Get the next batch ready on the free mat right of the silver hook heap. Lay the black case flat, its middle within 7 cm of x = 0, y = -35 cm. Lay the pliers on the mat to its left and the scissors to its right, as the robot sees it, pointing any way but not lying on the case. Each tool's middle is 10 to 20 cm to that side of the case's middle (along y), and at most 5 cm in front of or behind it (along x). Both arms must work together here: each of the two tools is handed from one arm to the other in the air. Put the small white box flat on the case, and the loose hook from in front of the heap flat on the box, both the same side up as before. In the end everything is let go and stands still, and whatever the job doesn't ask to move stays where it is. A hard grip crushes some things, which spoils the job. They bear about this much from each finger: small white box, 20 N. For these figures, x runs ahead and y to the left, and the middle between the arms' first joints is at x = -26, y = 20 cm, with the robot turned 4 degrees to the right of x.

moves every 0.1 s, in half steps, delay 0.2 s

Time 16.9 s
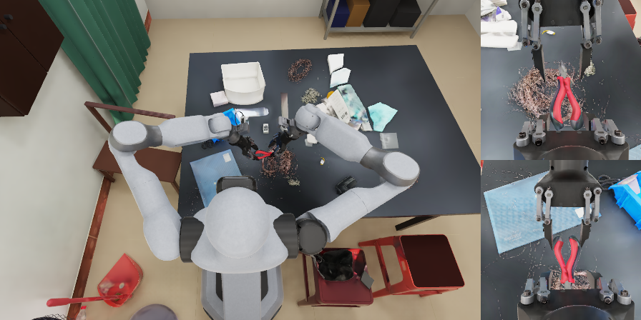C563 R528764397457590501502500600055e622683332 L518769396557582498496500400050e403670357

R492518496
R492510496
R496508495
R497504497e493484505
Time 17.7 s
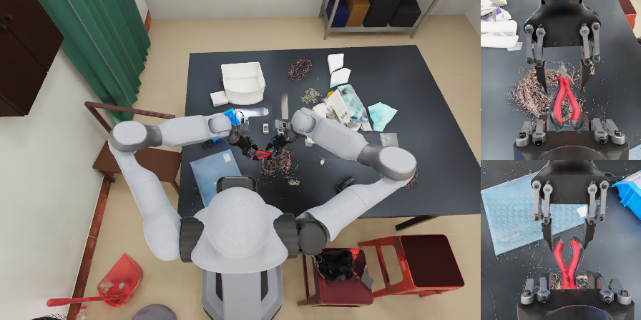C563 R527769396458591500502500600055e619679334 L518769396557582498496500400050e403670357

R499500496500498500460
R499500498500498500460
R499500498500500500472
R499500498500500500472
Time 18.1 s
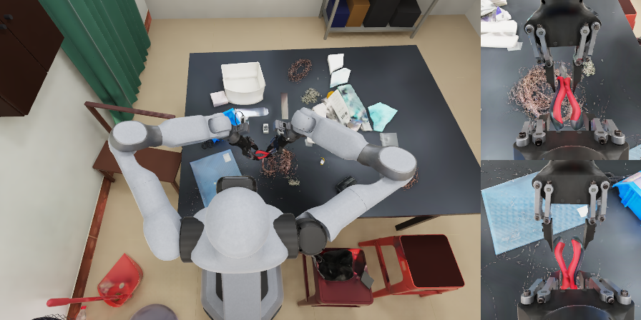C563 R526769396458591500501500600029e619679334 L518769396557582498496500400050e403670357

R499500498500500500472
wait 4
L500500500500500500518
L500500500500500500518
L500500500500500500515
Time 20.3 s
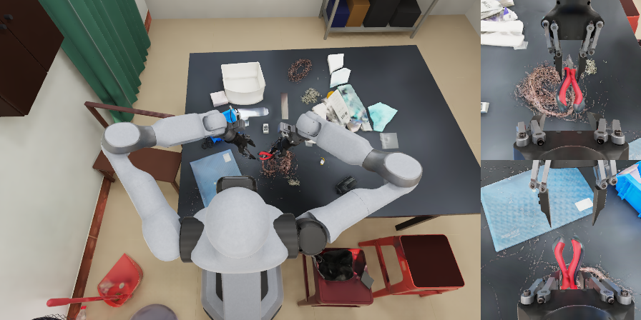C563 R534771393457590504510500599029e625682325 L510762398557582501504499400067e397667352

R570522464501526502490 L436524517495454504500
R568522465501524504490 L439522518494454502500
R567522463501524504490 L441524519494454502500
R567520463501526504490 L443526519494454502500e489486483
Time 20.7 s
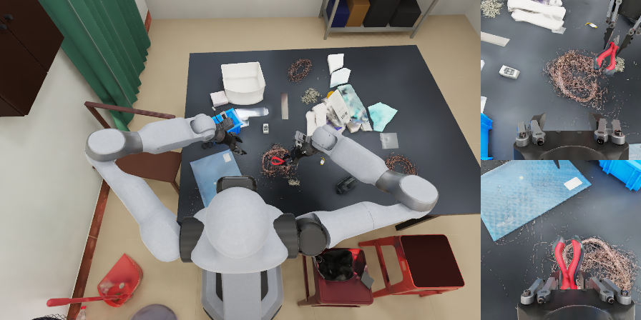C563 R549775387457589514528499596029e632689306 L497764406552583520538499408067e389665345

R565520463501526504490 L445526518496454501500e499476485
R566520465499526504490 L438524523498454505500
R566520465499524504490 L440524518495454504500
R567518469501526504490 L442522521496454501500
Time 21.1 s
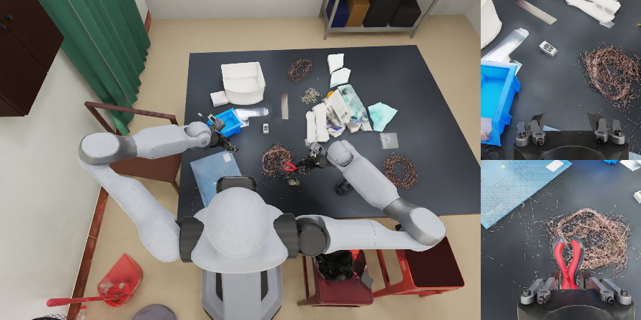C563 R565780380459589522547499588029e634701284 L485769411541584535568497427067e386665342

R567520467501526504490 L442526521496454501500
R567520467501526504490 L441528519494454502500e509498507
R569522466501526504490 L444526521495454504500e511502513
R569526466501524504490e473504427 L441522526497454503500
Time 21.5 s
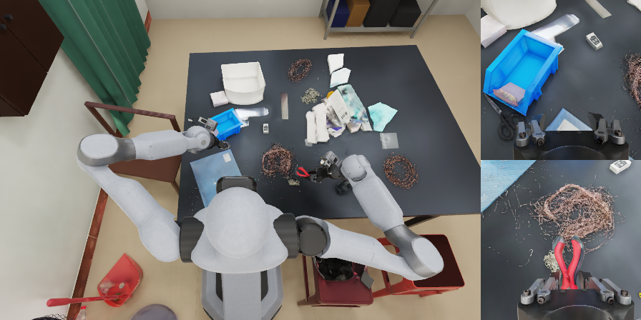C563 R578784375462588530561500579029e631709267 L474772416528585544588497452067e385665342

R557538475501520502490e481488449 L445524524496454501500
R547550478500516500490 L444526527497452503500
R526554484500510500490 L444534533497454503500
R514554491 L443544536496454501500e504556528
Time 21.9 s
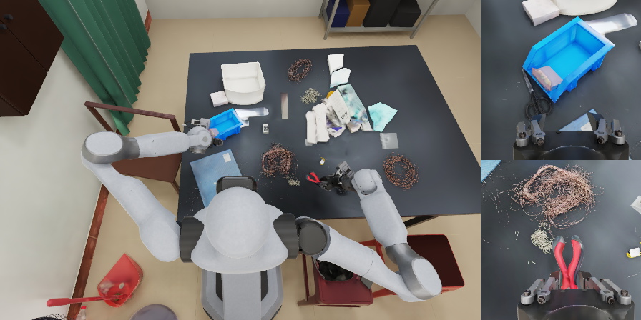C563 R591790369465586537573500569029e627711254 L461777422509587549599498486067e387667345

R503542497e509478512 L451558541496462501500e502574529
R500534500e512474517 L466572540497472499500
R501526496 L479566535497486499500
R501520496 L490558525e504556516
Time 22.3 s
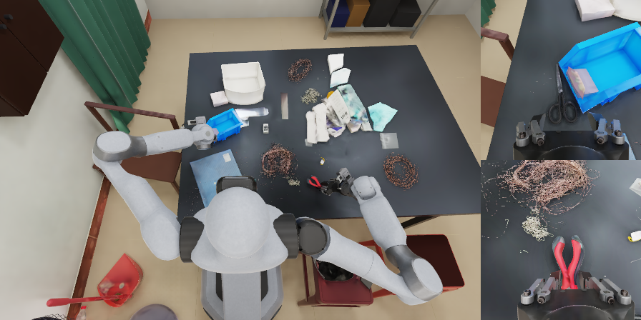C563 R593799368467586538575500566029e626710253 L450786430493588548599500516067e390677350

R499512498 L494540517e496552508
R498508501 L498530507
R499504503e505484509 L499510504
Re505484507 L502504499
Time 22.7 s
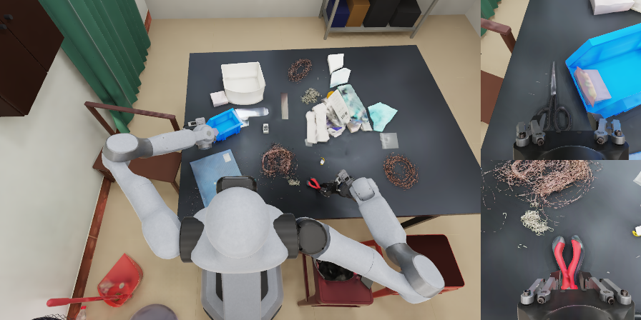C563 R593803367467587537575500566029e627709255 L447796435491588546598500519067e391686354

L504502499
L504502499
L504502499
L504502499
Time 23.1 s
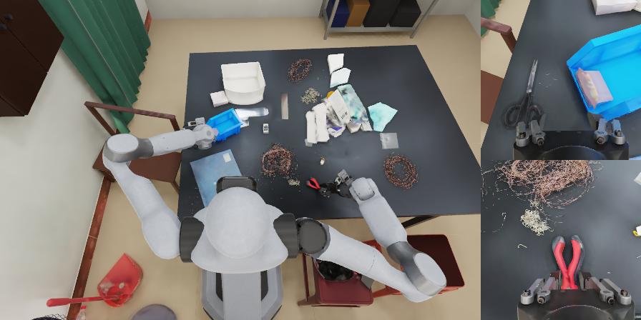C563 R593803367467586538575500566029e628707256 L447796435491588546598500520067e391686354

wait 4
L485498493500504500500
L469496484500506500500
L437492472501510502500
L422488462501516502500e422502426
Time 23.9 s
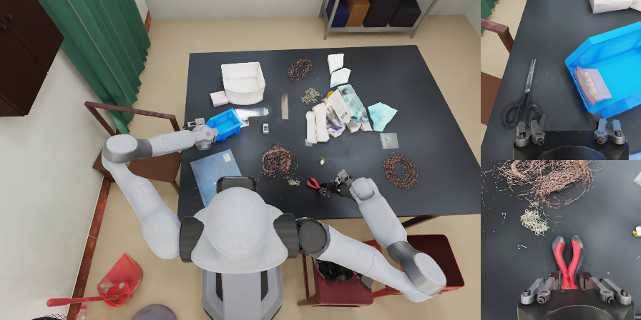C563 R593803368467586538575500566029e628707256 L446797434493588547598499517067e389687352

L425488464500512500500e428506426
L447492471499510498500
L468492482500508500500
L476494487
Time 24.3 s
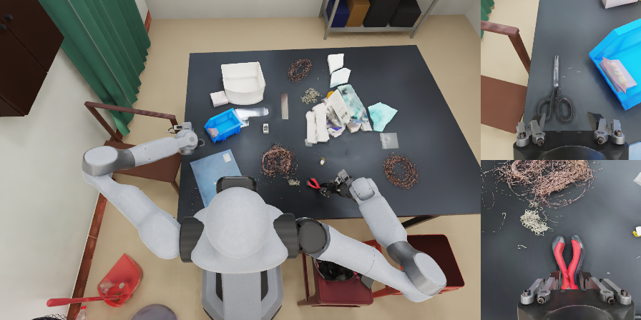C563 R593803368467586538575500566029e628707256 L432795428497588547600500507067e377686340

L490496495
L495498498
hold
hold
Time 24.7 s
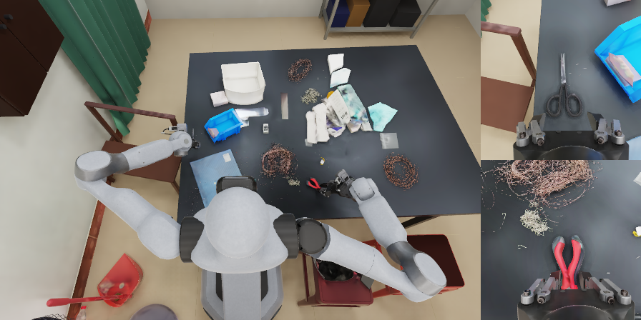C563 R593803368467586538575500566029e628707256 L429794426498588547600500505067e373686336

L496498499
L496498499
L496500501
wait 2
R500500500500500500524 L497516510500502500517
R500500500500500500524 L495532517500502500517
